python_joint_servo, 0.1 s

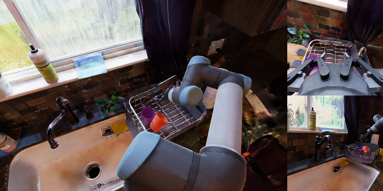R joints -230 -62 69 51 59 -231, 594 -309 221, 69 -3 -73, 11 -98 14, 63. Camera 151 -1 861, 58 -26 -77, -41 -91 0
arm.servo_j([-4.020, -1.084, 1.209, 0.884, 1.036, -4.030])
arm.gripper.move(0.063)

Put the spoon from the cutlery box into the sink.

arm.servo_j([-4.142, -0.964, 1.068, 0.770, 0.964, -3.954])
arm.gripper.move(0.064)
